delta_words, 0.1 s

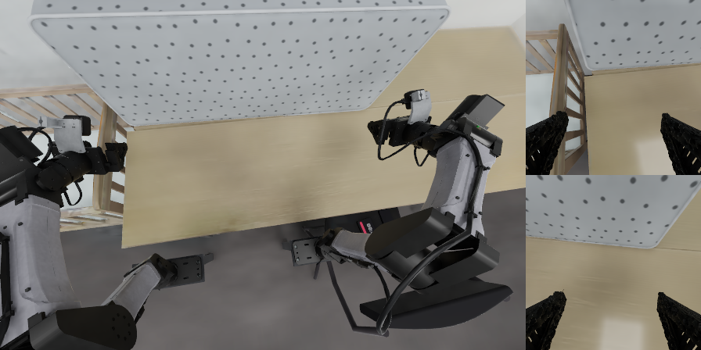R 386 506 326, -21 70 69, 97 5 24, 94. L -371 517 235, 5 68 73, 100 -5 -3, 94. Camera 711, 6 95 31, 100 -7 0

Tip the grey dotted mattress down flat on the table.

R right 19 down 10 away 23 tipaway 8 ccw 5 tipleft 1 L left 9 down 6 away 23 tipaway 8 cw 5 tipleft 1
